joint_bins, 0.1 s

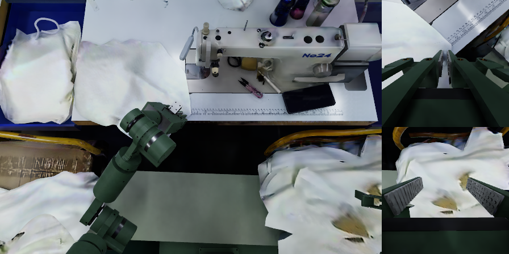R joints 122 -85 73 133 17 -145 -150, 316 -438 314, 28 0 -96, -2 -100 0, 85. L joints -127 -101 125 -93 -14 103 -3, 569 161 319, 32 -28 -90, -65 -76 0, 8. Camera 289 130 1182, 27 0 -96, 0 -100 0

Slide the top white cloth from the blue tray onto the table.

128 128 128 128 128 128 128 255 128 128 128 128 128 128 128 0
